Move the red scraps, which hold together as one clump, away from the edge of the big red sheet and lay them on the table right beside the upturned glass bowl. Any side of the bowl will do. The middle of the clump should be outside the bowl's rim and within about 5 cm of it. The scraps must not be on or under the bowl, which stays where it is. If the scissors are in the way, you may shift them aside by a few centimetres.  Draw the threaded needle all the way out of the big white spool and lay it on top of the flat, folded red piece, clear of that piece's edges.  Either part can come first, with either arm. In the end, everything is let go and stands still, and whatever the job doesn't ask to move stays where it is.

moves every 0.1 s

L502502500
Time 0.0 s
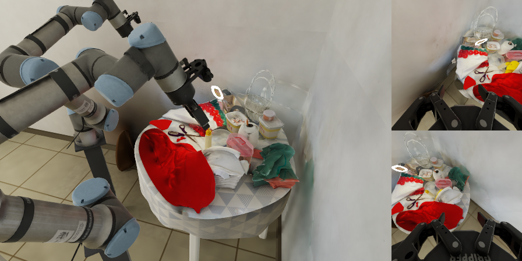C536 R505604401542588521545500411087 L431602567544587521542500409087

L508508501497499501500
L517517501494499502500
L530530500490498503500
L543544497487497505500
L556558492485496507500
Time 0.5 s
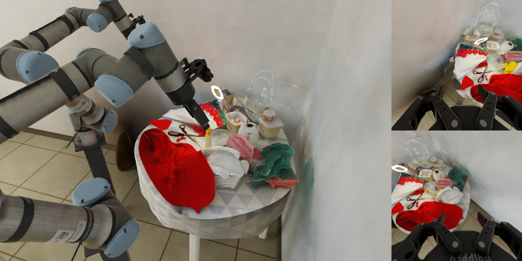C536 R505604401542588521545500411087 L437608567542589515544495410087

L568572483483495509500
L577586471483494512500
L583598456483493514500
L565579461488494512500
L565587448489494513500
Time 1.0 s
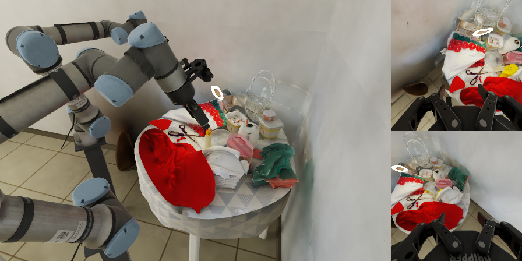C536 R505604401542588521545500411087 L458632559531595502550485415087

L563594435491493515500
L549576445494495512500
L549586432495494514500
L544593421497494514500
L533575435498495512500
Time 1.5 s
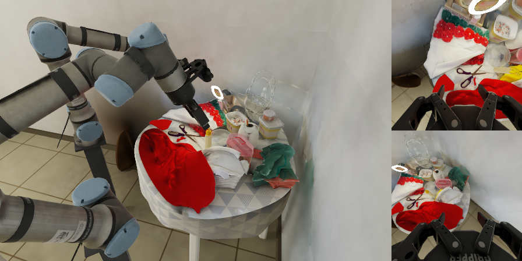C536 R505604401542588521545500411087 L474657540517598496557487419087

L530582425499495512500
L523584421501495512500
L518586416502495512500
L512583418503495511500
L506572428503496510500
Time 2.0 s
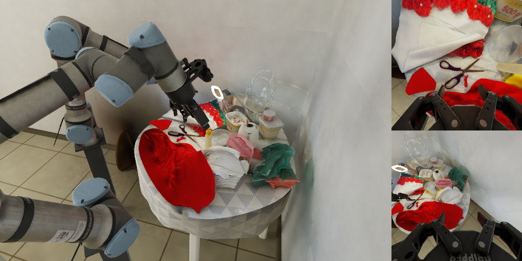C536 R505604401542588521545500411087 L481682517505600498562495422087

L502554445503497507500
L500536464502498505500
L499521479502499503500
L499511489
L499506495
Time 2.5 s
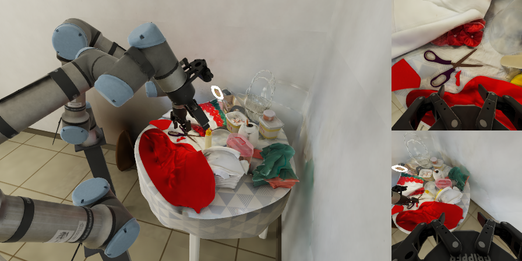C536 R505604401542588521545500411087 L482693506500600500564500423087

L499503498
L500502499
hold
hold
hold
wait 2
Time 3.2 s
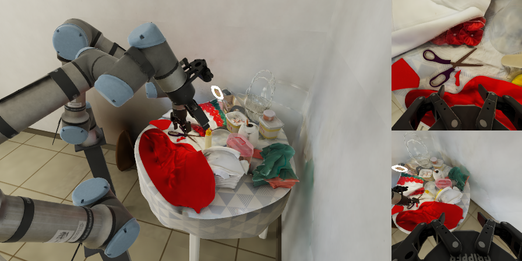C536 R505604401542588521545500411087 L481693505500600500564501423087

L498503501499500500460
L495507501499500500460
L494510502499500500460
L494509502
L495510501500500500460
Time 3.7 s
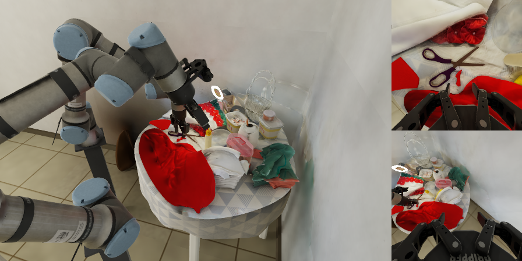C536 R505604401542588521545500411087 L480695505500600500564500423054

L496511501500500500467
L497511501500500500481
L497511501500500500481
L497510501500500500488
L498510501
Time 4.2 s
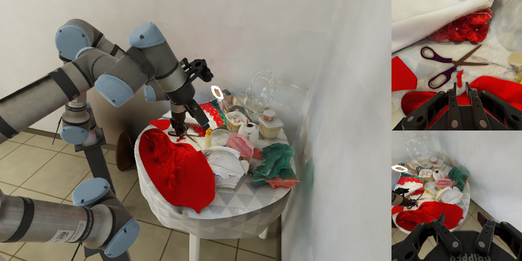C536 R505604401542588521545500411087 L479698505500600500564500423028

L498509501
L498508501
L498507501
L498506501
L499505501
